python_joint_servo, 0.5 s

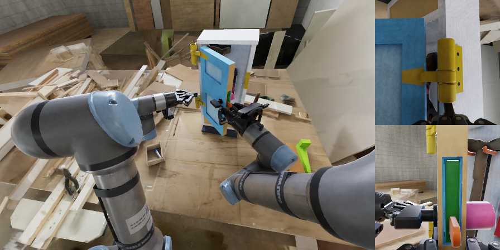R joints -50 -115 -127 62 87 -1, 577 -9 302, 80 60 0, 60 -80 1, 25. L joints -73 -120 -109 17 23 -150, 695 124 258, 59 -78 -21, 80 60 0, 0. Camera 73 6 734, 65 19 -74, 17 -98 -10
right.servo_j([-0.865, -2.007, -2.215, 1.086, 1.515, -0.014])
right.gripper.move(0.025)
left.servo_j([-1.268, -2.097, -1.909, 0.301, 0.397, -2.617])
left.gripper.move(0.000)

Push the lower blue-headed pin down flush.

right.gripper.move(0.000)
left.servo_j([-1.166, -1.922, -2.023, -0.018, 0.349, -2.408])
left.gripper.move(0.032)
